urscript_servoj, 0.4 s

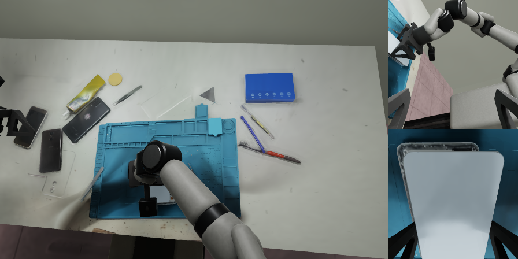R joints -39 46 -60 -103 -61 -49 -62, 354 -116 42, -1 1 -100, -15 99 1, 75. L joints -39 57 -35 -88 55 57 -97, 398 162 268, -28 -96 -9, -39 3 92, 88. Camera 277 -301 760, 30 12 -95, 9 -99 -9
servoj([-0.6754, 0.8075, -1.0492, -1.7936, -1.0658, -0.8559, -1.0772]) # right
rq_move(43) # right
servoj([-0.6796, 0.9995, -0.6154, -1.5311, 0.9590, 0.9968, -1.6974]) # left
rq_move(4) # left

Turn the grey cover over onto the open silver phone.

servoj([-0.6721, 0.8137, -1.0472, -1.8005, -1.0715, -0.8541, -1.0670]) # right
rq_move(62) # right
servoj([-0.6815, 1.0032, -0.6243, -1.5355, 0.9706, 1.0011, -1.6797]) # left
rq_move(1) # left
